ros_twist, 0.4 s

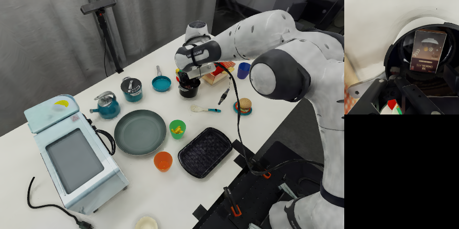R 704 -212 69, 5 -3 -100, 34 94 -1, 58. Camera 230 342 798, 42 -38 -82, -67 -74 0

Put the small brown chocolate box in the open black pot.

twist: {linear: {x: -0.002, y: 0.001, z: 0.045}, angular: {x: 0.00, y: 0.00, z: 0.00}}
gripper: {position: 0.058}
